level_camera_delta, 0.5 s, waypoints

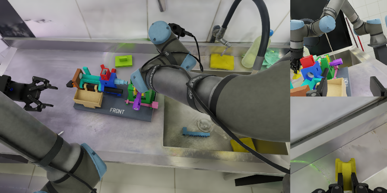R 108 701 606, 28 87 42, 84 -1 -54, 15. L -387 617 345, 99 2 -16, -16 27 -95, 67. Camera 1020, -4 88 48, 100 4 0

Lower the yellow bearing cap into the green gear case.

R469458474493446468485 L500500500500500500499
